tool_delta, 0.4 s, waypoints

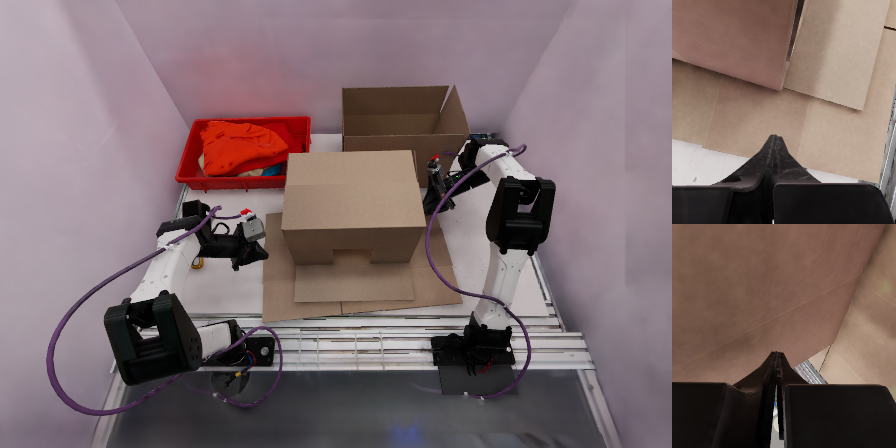R 223 734 472, -83 54 -13, 55 84 0, 0. L -209 740 345, 79 57 23, 31 -5 -95, 0. Camera 855, -2 86 51, 100 2 0

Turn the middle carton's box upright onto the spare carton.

R499498499499500499500 L517471503485494435500
